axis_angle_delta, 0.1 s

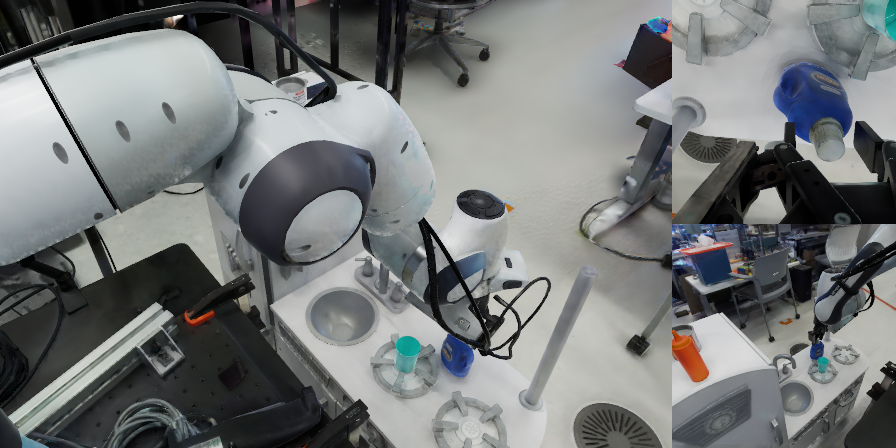R 706 -2 112, 14 2 -99, -16 99 0, 48. Camera 161 -345 913, 44 61 -66, 81 -58 0

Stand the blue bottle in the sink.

rotation: 0.40 -0.81 0.42 0.1; gripper: 0.9
